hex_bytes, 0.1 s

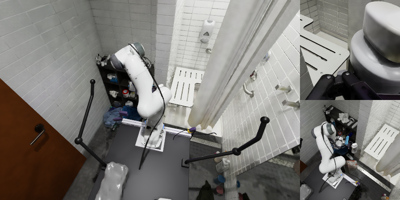R 110 972 976, 89 40 22, 25 -4 -97, 65. Camera 1424, 0 75 66, 100 0 0

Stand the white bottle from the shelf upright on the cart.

8168278047D880480AB9A
